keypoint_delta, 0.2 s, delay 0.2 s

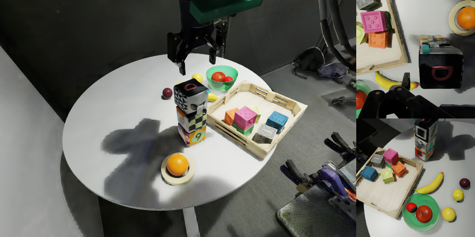R 32 244 416, 1 100 0, -88 1 -47, 88. Camera 547, -6 72 70, 100 9 0

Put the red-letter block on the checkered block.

R503498497500500499500499499
